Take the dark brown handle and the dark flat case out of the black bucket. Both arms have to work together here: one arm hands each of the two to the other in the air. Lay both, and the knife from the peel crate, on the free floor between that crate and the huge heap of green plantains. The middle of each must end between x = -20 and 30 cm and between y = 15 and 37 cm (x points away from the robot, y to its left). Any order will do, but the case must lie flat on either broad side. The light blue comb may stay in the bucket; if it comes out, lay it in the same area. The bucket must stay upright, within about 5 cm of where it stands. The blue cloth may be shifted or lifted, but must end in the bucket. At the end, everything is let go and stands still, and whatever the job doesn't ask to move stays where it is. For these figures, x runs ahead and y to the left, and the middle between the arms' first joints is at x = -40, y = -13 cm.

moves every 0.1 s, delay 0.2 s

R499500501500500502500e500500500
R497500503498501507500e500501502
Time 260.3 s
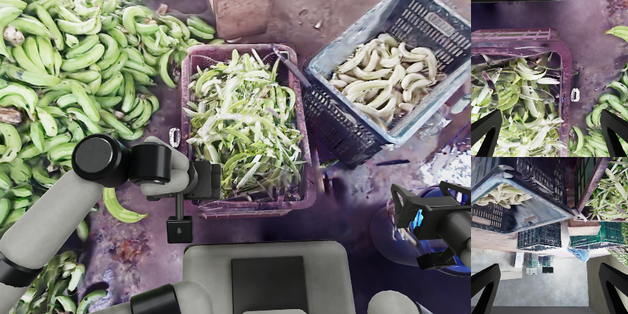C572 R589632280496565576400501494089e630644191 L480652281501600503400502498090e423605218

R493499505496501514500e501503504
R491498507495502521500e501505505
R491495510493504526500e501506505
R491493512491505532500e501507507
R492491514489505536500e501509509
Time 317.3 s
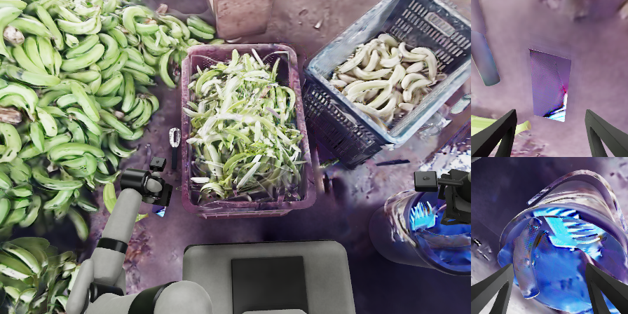C572 R630673271504596471530526592065e622580207 L443744294500600504599501484062e437661223

R503500491e500501492
R501499498
hold
hold
hold
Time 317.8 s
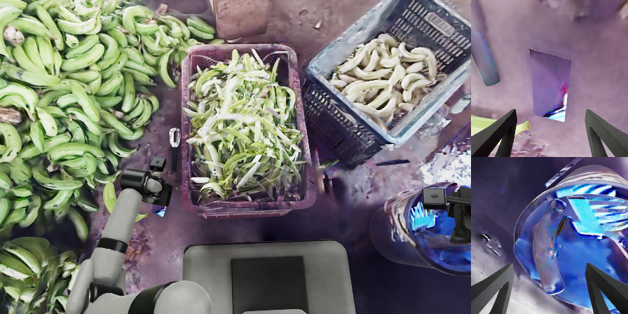C572 R634674262506595468533528590065e623581200 L443744294500600504599501484062e437661223

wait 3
R500502498500500500491
R500505497501500500491
R501506497502499499495
R502506498
R501506499
R502506499503499499500
R501507498e503505494
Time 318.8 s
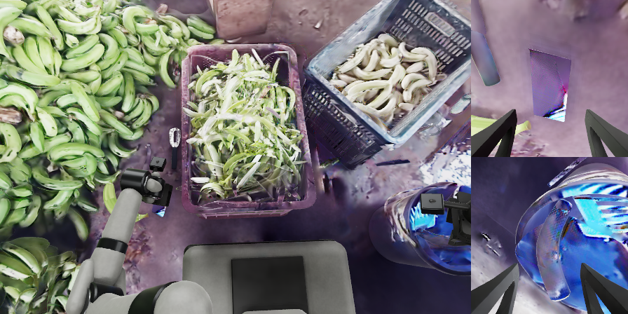C572 R634676261506595469533527591056e623582198 L443744294500600503599501484062e437661223

R501507497502499500500
R502507497
R502508496502500500500
R501508497
R500507498502499499500
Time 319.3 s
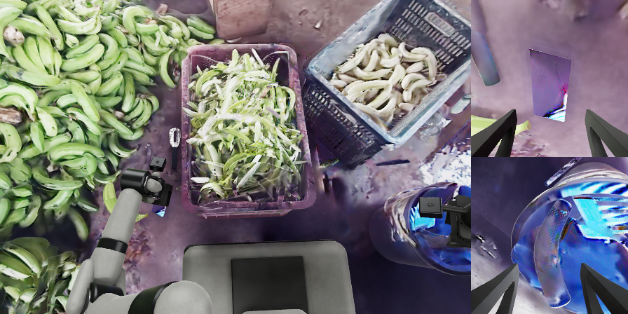C572 R634679260508596472532524592056e624583197 L443744294500600503599501484062e437661223

R501507498
R501507498
R501507499
R501507499
R501508499
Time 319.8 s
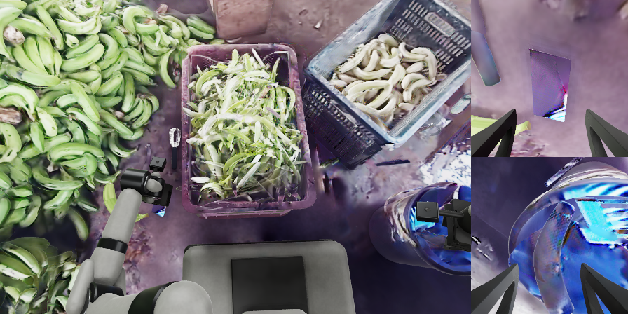C572 R634682258509596474531522592056e624584196 L443744294500600503599501484062e437661223

R501507498
R500507499
R500508500
R501507500
R501507499
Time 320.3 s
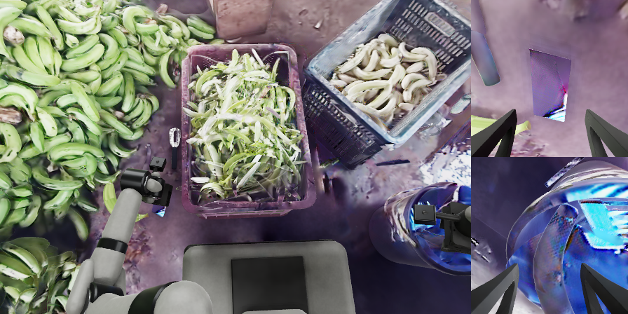C572 R635685258509596474531522593056e624584197 L443744294500600503599501484062e437661223

R500507499
R499507499
R500507499
R500505500
R500500500
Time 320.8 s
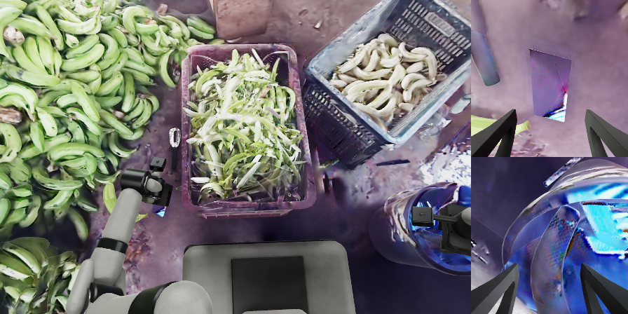C572 R635688257510596474531522593056e625584198 L443744294500600503599501484062e437661223

R500500500
hold
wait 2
R500501500500500500460
R500501500500500500460
R500501499500500500460
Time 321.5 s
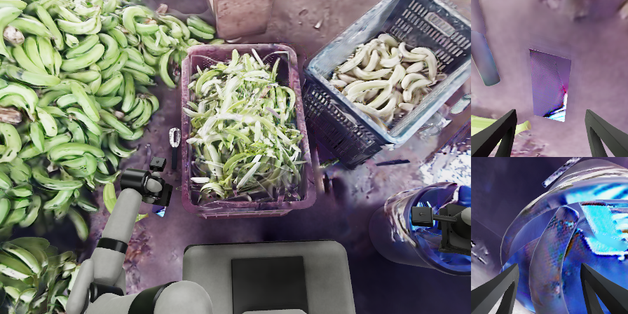C572 R636688257510596475531521593049e625584199 L443744294500600503599501484062e437661223

R500501499500500500460
R500501499499500500460
hold
hold
hold
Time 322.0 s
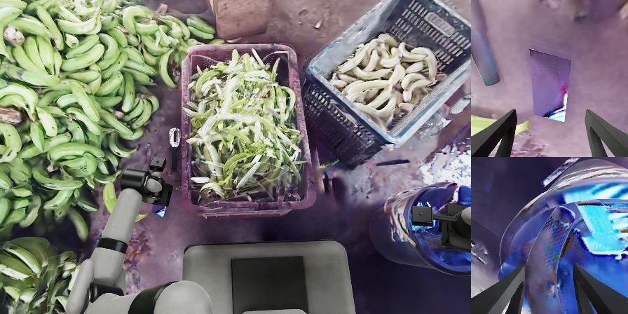C572 R636688257510596475531521593042e624584198 L443744294500600503599501484062e437661223

hold
R501489502
R503478505
R499467508
R496460511
R488455511503499499490
R484454509503500499490
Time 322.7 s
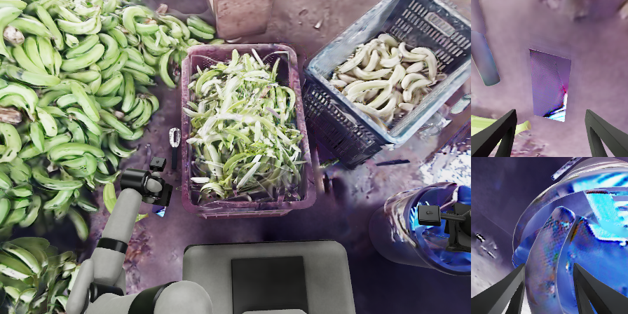C572 R635679257508595471531525592042e624584194 L443744294500600503599501484062e437661223

R491471506503500499490
R499487506503499498490
R501496503
R501497502
R501496503
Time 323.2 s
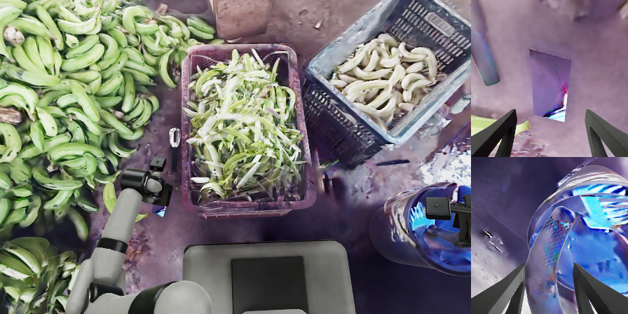C572 R630668258509596473531523592042e623584188 L443744294500600503599501484062e437661223

R501496503
R500497502
R500498501
hold
hold
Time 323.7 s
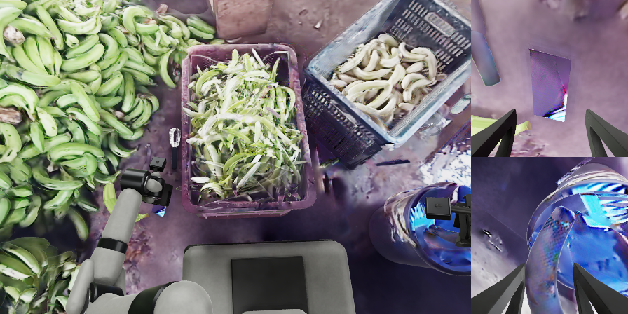C572 R631667259509596474531522592042e623583189 L443744294500600503599501484062e437661223

hold
R499499503e500499502
R497497511501500501490e501497509
R493495522502500502490e502493519
R487495533502499504490e502491530
R479496543503498505490e501490540
R468496554504498507490e500491549
R455498561504497510490e498494557
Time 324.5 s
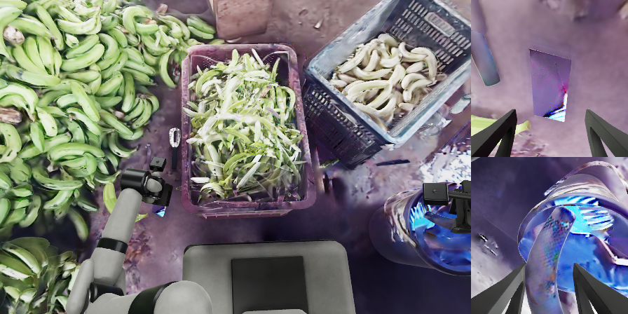C572 R627665268506597476530521593042e623581197 L443744294500600503599501484062e437661223

R440502567504497513490e495499563
R423506568504497517490e491505568
R405508566503497521490e486512570
R390507561501498524490e482520571
R377504554500500528490e477527569
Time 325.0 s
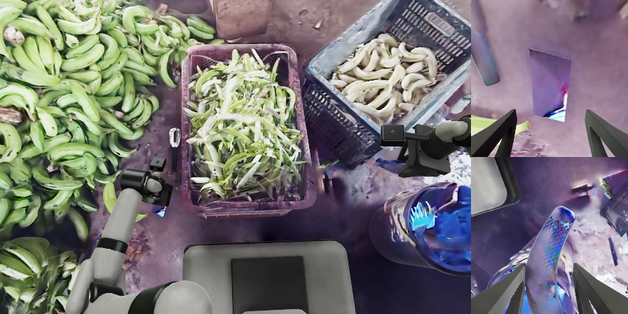C572 R592662303480597485521520596042e617582229 L443744294500600503599501484062e437661223

R367500544497501532490e472534565
R365492533493502535490e467539560
R366482524490503537490e464542553
R373472515487505538490e461544545
R385464510484506537490e460544537
